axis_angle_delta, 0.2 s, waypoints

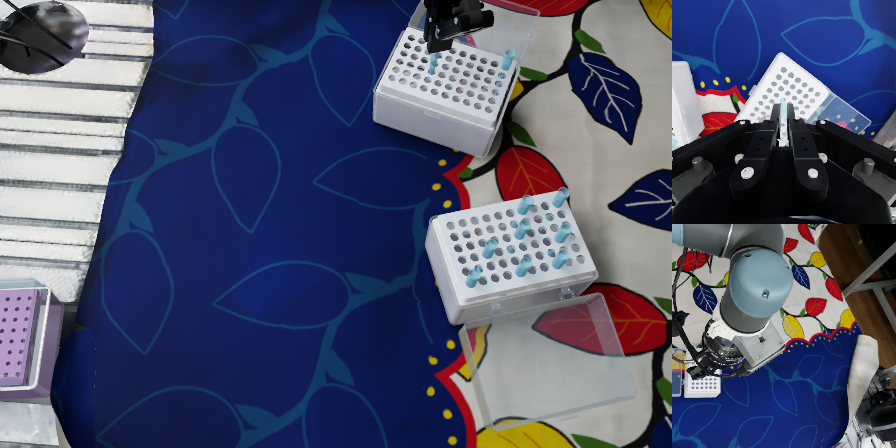R 646 -206 108, 0 0 -100, 29 -96 0, 9. Camera 706 218 564, 3 -45 -89, -100 -7 0

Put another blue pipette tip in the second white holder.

position: 0.0 0.0 -1.3; rotation: 0.13 0.72 0.68 0.1; gripper: 0.0
